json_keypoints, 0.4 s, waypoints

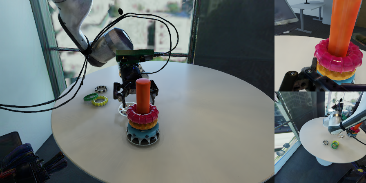R 523 -46 92, -45 -86 -25, -89 46 2, 88. Camera 205 -433 414, 55 68 -48, 78 -63 0
{"arm": {"points": [577.3, 57.3, 121.6, 571.4, -70.4, 90.4, 475.4, -20.9, 92.9]}}

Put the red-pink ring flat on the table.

{"arm": {"points": [564.6, 33.9, 120.5, 560.7, -93.9, 89.4, 464.3, -45.3, 89.2]}}
